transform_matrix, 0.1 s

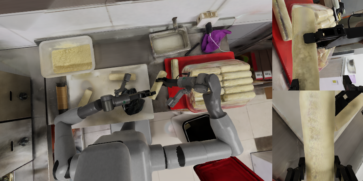R 349 -259 167, 20 60 -77, 42 66 63, 44. L 294 -194 198, 15 -95 -29, -21 -31 93, 71. Camera 246 -100 952, 9 -1 -100, -11 -99 0
right matrix: -0.885 0.420 0.202 0.349 0.450 0.657 0.605 -0.259 0.122 0.626 -0.770 0.167; gripper: 0.044
left matrix: 0.965 -0.213 0.152 0.294 0.080 -0.313 -0.946 -0.194 0.249 0.926 -0.285 0.198; gripper: 0.071

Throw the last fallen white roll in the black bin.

right matrix: -0.857 0.415 0.306 0.354 0.500 0.523 0.690 -0.264 0.127 0.745 -0.655 0.163; gripper: 0.041
left matrix: 0.965 -0.212 0.152 0.294 0.080 -0.315 -0.946 -0.194 0.249 0.925 -0.287 0.198; gripper: 0.072
